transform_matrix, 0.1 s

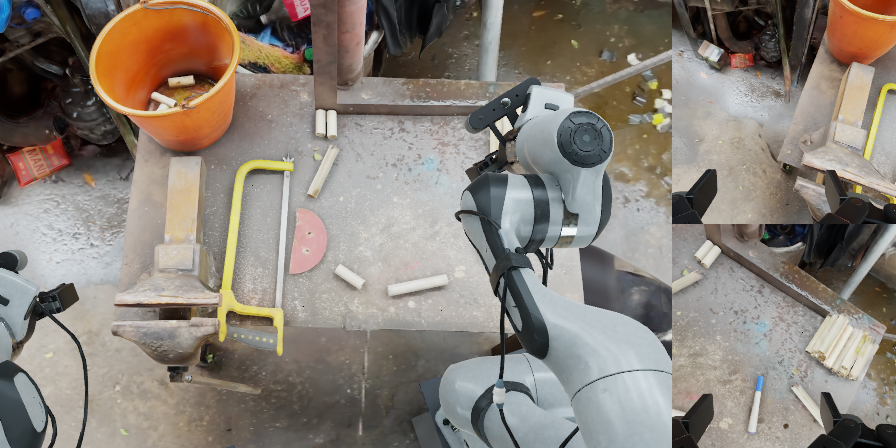R 378 -421 333, 37 -7 -92, 22 -96 16, 89. L 344 355 397, 47 -2 -88, 1 -100 3, 90. Camera 3 -8 1372, 31 -10 -95, -30 -95 0
right matrix: 0.901 0.219 0.375 0.378 0.263 -0.962 -0.069 -0.421 0.345 0.161 -0.925 0.333; gripper: 0.089
left matrix: 0.884 0.012 0.466 0.344 0.025 -0.999 -0.022 0.355 0.466 0.031 -0.884 0.397; gripper: 0.090

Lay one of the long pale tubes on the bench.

right matrix: 0.879 0.410 0.243 0.398 0.443 -0.891 -0.099 -0.482 0.176 0.195 -0.965 0.264
